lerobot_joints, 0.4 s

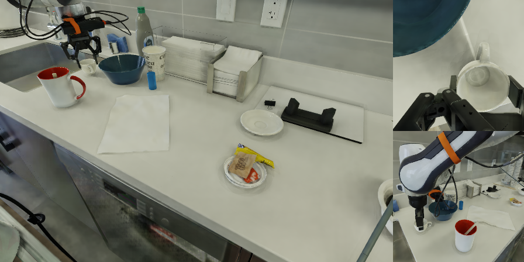R joints 35 39 -2 -91 1 130 -35, 583 392 44, 1 0 -100, -93 36 -1, 63. Camera 66 -427 399, 67 40 -63, 51 -86 0
{"j1.pos": 35.3, "j2.pos": 38.8, "j3.pos": -1.7, "j4.pos": -90.6, "j5.pos": 0.9, "j6.pos": 130.3, "j7.pos": -34.6, "grip.pos": 72}

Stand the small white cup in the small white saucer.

{"j1.pos": 33.8, "j2.pos": 26.1, "j3.pos": -3.5, "j4.pos": -95.7, "j5.pos": 1.4, "j6.pos": 122.2, "j7.pos": -34.3, "grip.pos": 27}
